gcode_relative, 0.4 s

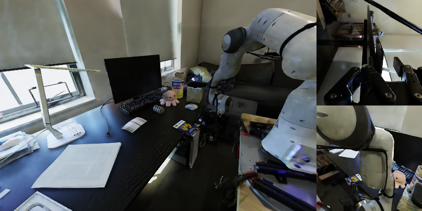R 352 -94 5, 36 93 2, -3 -1 100, 45. Camera 215 531 452, 50 -75 -44, -84 -54 -5

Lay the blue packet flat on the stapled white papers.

G91 G1 X4.9 Y11.6 Z1.1 A0.1 B0.0 C0.0 S45.3
